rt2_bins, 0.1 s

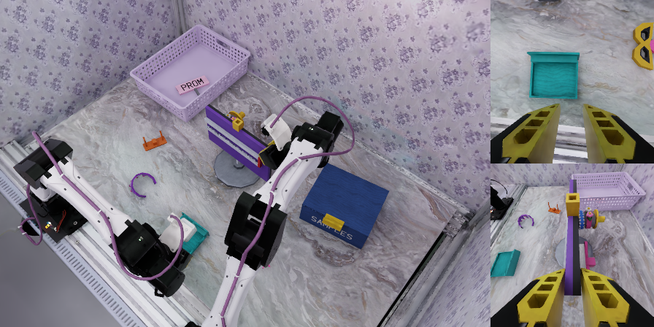R 443 -89 177, -1 78 -62, 100 0 -1, 18. L 125 -76 56, 55 5 -83, 9 -100 0, 28. Camera -68 -481 1057, 42 38 -82, 67 -74 -1

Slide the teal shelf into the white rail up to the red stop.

0 128 128 128 128 128 128 206 128 128 128 128 128 128 179
